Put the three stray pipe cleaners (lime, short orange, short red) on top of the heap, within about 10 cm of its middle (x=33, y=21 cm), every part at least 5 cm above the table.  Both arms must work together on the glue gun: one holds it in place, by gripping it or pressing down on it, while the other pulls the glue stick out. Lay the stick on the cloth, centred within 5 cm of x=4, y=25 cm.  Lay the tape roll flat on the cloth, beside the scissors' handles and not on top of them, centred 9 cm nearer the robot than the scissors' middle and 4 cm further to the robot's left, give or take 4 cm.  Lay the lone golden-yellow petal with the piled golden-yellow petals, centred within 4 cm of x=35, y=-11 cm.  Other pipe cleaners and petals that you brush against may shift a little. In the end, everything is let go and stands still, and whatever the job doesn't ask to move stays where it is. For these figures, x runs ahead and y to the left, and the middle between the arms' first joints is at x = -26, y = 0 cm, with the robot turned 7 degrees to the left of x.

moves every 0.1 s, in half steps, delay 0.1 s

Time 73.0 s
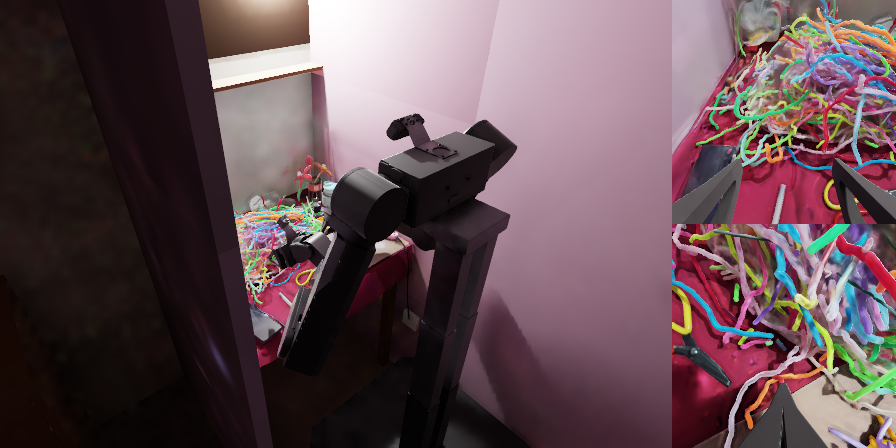C534 R485720555443581490475494597000e581688529 L453693498433554551561502579069e472684405

R523524506492486494500e498492514
R518518507495494496500e501496508
R512510510e503498505
R511506509
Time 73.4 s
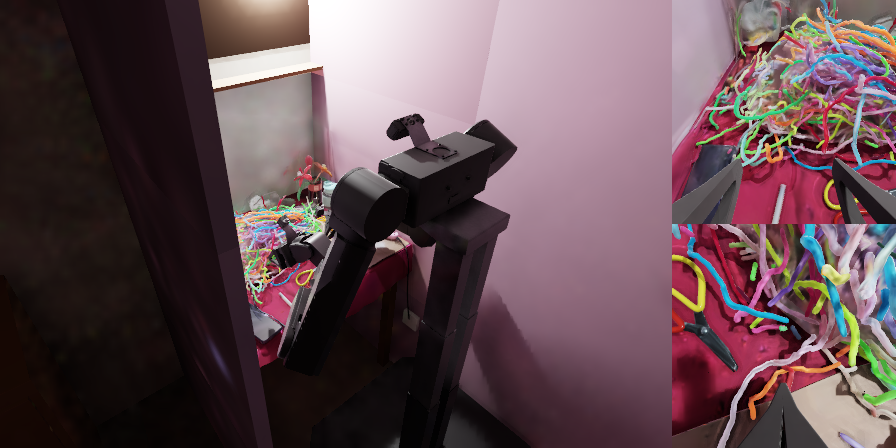C534 R488723555446582481466499594000e580687531 L453693498433554551561502579069e472684405

R509506508
R509506508
R511506509
R508504506
R505504504
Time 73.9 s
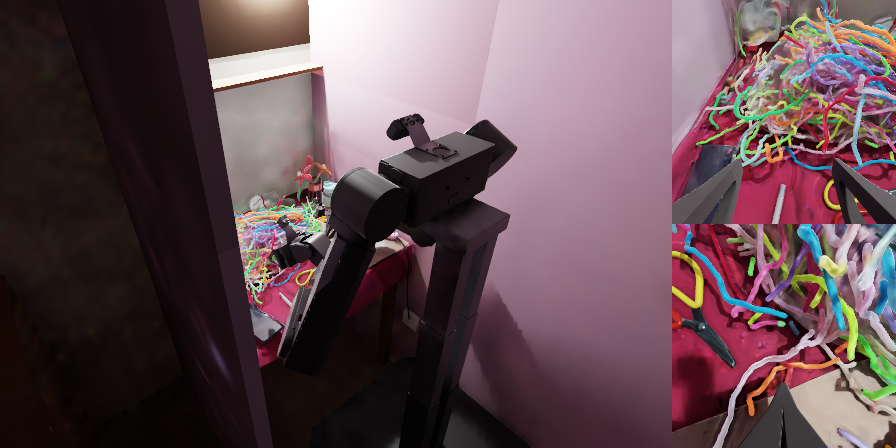C534 R488724555446582481466499594000e580687531 L453693498433554551561502579069e472684405

hold
hold
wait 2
R497516500500500500516
R492534501500500500516
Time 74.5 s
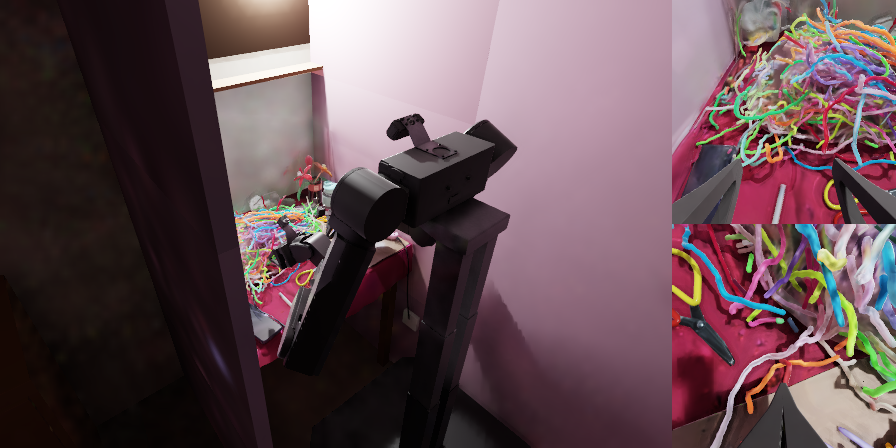C534 R489725556446582482467499594002e581686532 L453693498433554551561502579069e472684405

R493538499497498497511
R494530498
R497522500
R500522500
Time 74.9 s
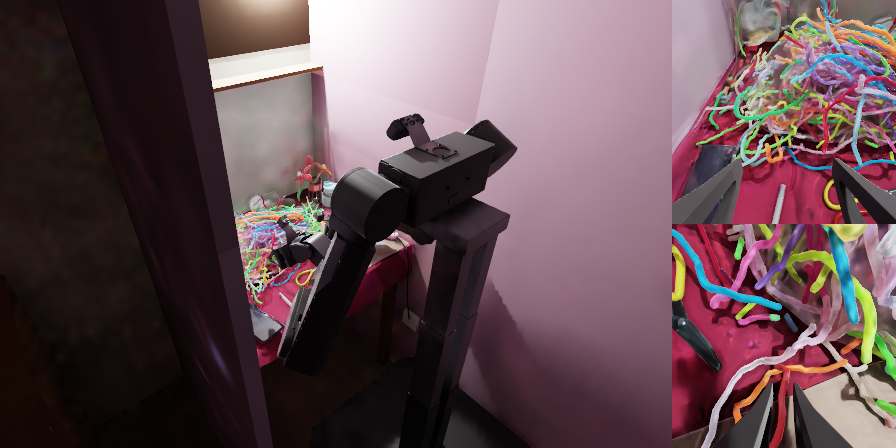C534 R487731556446582481466500594015e580685533 L453693498433554551561502579069e472684405

R500522497
R500520497
R500514497
R504512495
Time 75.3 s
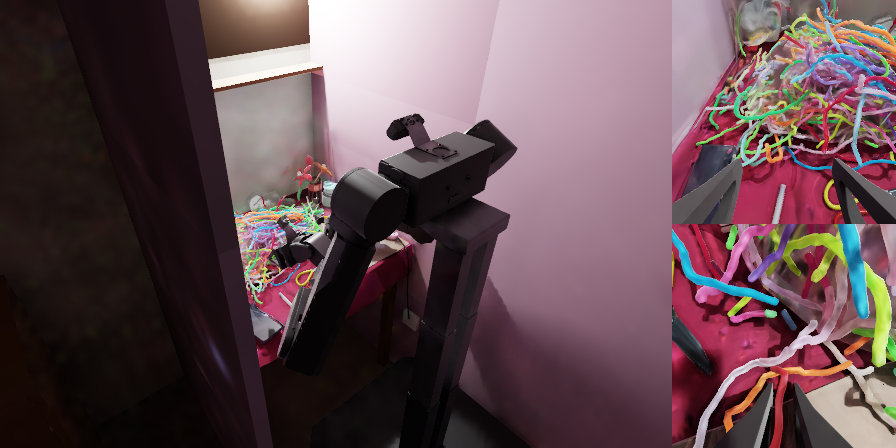C534 R487733557445581481466500594015e580685534 L453693498433554551561502579069e472684405

R504510495501500496495
R504510495501500496495
R504510495500500497495
R504510493500498497495
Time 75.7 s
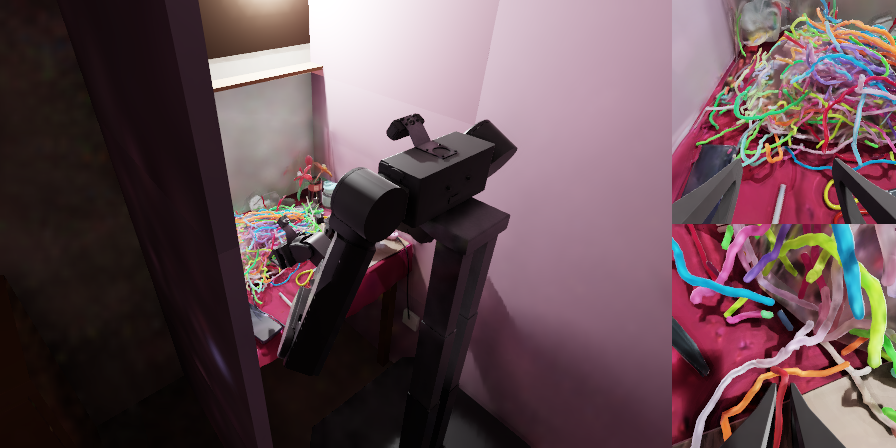C534 R487733557445582481467499594009e579685535 L453693498433554551561502579069e472684405

R504508493500498497495
R504508495
R504508495
R504508495
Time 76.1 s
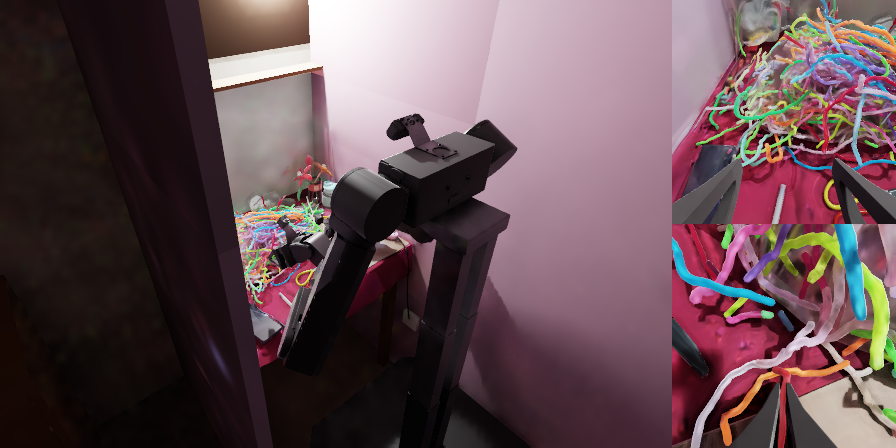C534 R487734557446582482467499594004e579685535 L453693498433554551561502579069e472684405

R505496497498500499506
R506486499
R509470505
R511452509
R506428508500504513500
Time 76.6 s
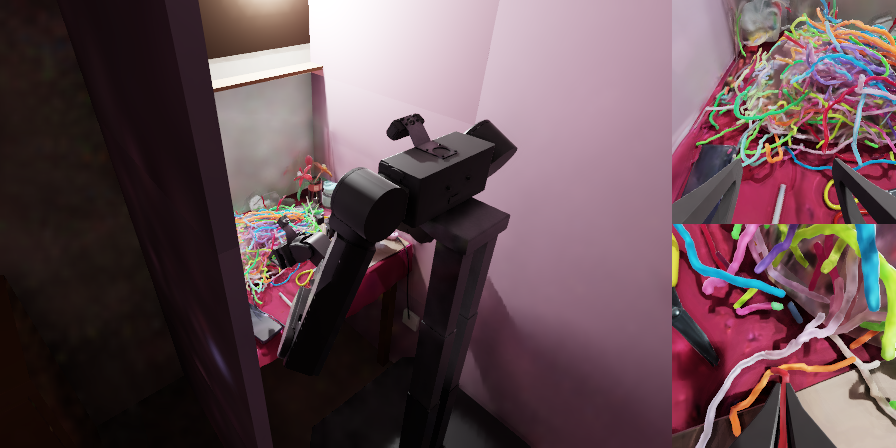C534 R490733556450584479465502594004e580685534 L453693498433554551561502579069e472684405

R497402510499502523500
R492422516502502520500
R492456519505504512500
R494476513505504507500
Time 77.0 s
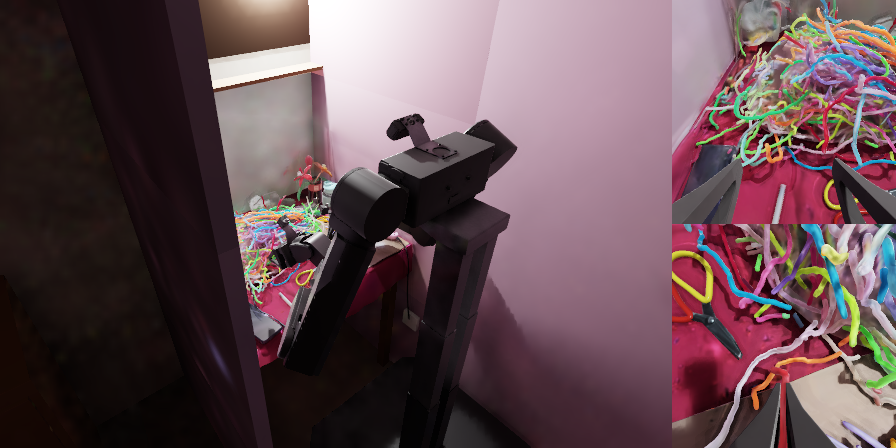C534 R491723556445581477465503594004e582686532 L453693498433554551561502579069e472684405

R494476510505502507500
R492476509502502507500
R491476511502502507500
R492482509503502505500
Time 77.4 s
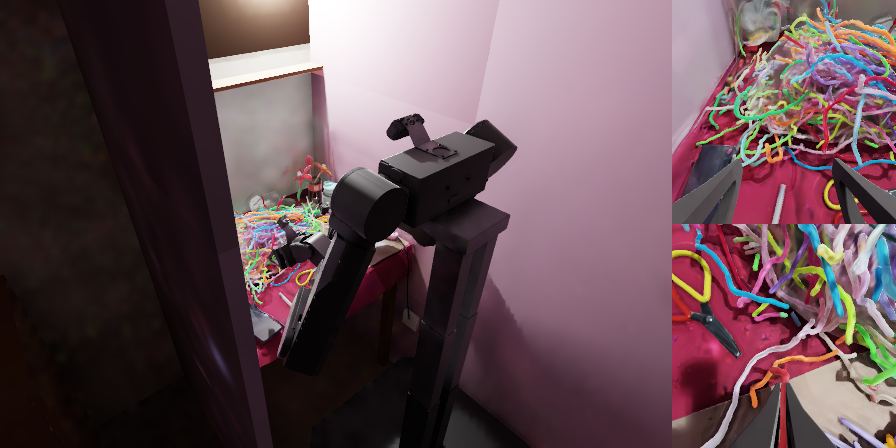C534 R491723556445581478466502594004e582687532 L453693498433554551561502579069e472684405

R493486505
R496490502
R497496503
hold
